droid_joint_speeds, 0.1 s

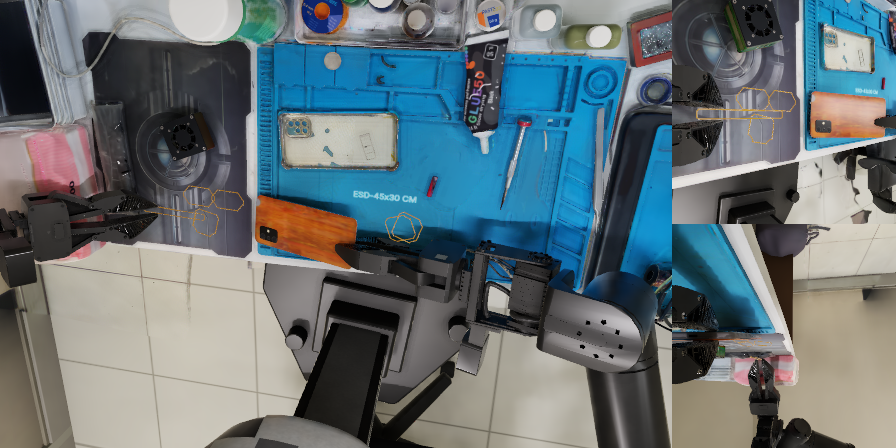R joints -7 -33 25 -94 83 -71 -10, 245 16 48, -9 96 -25, -2 25 97, 8. L joints 51 56 28 -114 10 -5 -67, 232 317 40, 7 -66 -75, -100 -8 -1, 10. Camera 527 -64 733, -34 13 -93, 15 -97 -19

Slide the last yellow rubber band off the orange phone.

[0.02, -0.04, 0.01, -0.43, -1.02, 0.13, 1.79, 0.73, 0.01, 0.00, -0.05, 0.01, -0.14, 0.02, 0.08, 1.00]
